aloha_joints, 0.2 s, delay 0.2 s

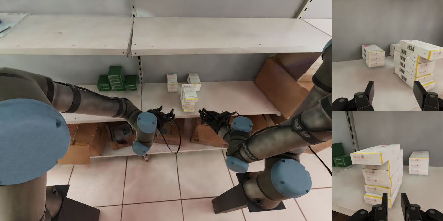R joints -27 -100 -154 -121 -52 193, 432 -290 63, 91 38 -17, 38 -92 -8, 25. L joints -139 -120 -108 -144 -110 170, 434 -74 90, 87 -47 -18, -46 -89 9, 66. Camera -111 -4 748, 63 -8 -77, -7 -100 4
[-2.418, -2.098, -1.886, -2.514, -1.926, 2.975, 0.75, -0.477, -1.741, -2.682, -2.111, -0.909, 3.374, 0.28]

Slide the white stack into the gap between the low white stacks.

[-2.391, -2.064, -1.949, -2.482, -1.900, 2.981, 1.00, -0.275, -1.856, -2.612, -2.198, -0.590, 3.514, 0.29]
